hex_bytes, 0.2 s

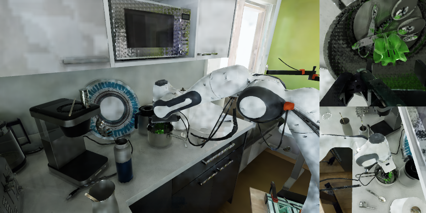R -6 497 893, -4 95 31, -99 0 -13, 67. Camera 586, 0 36 93, 100 1 0

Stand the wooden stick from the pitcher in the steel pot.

83D80968277B79D84C3A7
